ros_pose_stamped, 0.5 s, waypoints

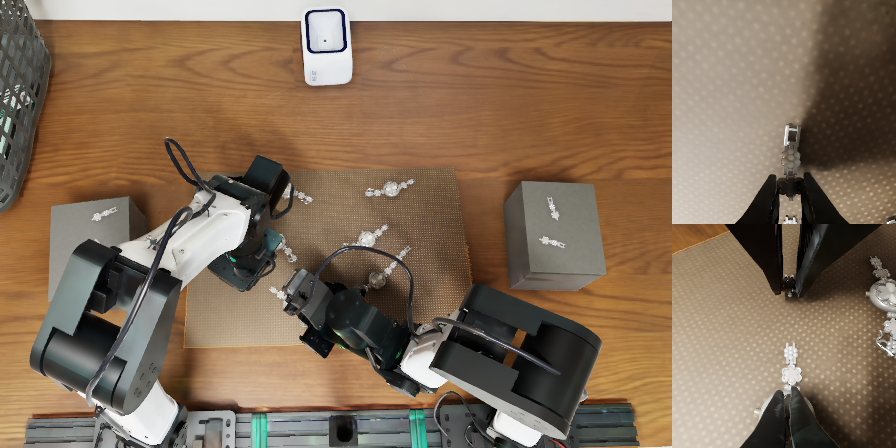R 196 67 22, 46 70 -55, 84 -55 0, 3. L 246 134 27, -6 2 -100, 82 -57 -6, 11. Camera -8 32 903, 36 -4 -93, -3 -100 3
right_pose: {position: {x: 0.1957, y: 0.0667, z: 0.0222}, orientation: {x: -0.773, y: -0.418, z: -0.420, w: 0.225}}
right_gripper: {position: 0.0027}
left_pose: {position: {x: 0.2464, y: 0.1341, z: 0.0273}, orientation: {x: -0.885, y: -0.464, z: 0.020, w: 0.021}}
left_gripper: {position: 0.0113}

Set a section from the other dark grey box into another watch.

right_pose: {position: {x: 0.1926, y: 0.0604, z: 0.0116}, orientation: {x: -0.781, y: -0.424, z: -0.406, w: 0.216}}
right_gripper: {position: 0.0022}
left_pose: {position: {x: 0.2342, y: 0.1191, z: 0.0193}, orientation: {x: -0.885, y: -0.466, z: 0.011, w: 0.012}}
left_gripper: {position: 0.0074}
